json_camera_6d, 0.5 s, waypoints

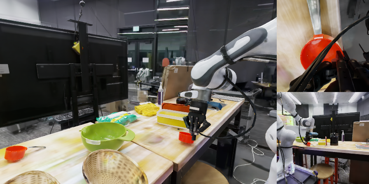R 249 206 669, -18 98 -2, 57 9 -81, 4. Camera 361, 1 -98 -18
{"arm": {"position": [0.249, 0.206, 0.669], "rotation": [0.799, 0.158, 0.580, 0.573, 0.088, -0.815], "gripper": 0.004}}

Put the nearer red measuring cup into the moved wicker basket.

{"arm": {"position": [0.217, 0.125, 0.627], "rotation": [0.812, 0.104, 0.575, 0.565, 0.108, -0.818], "gripper": 0.000}}
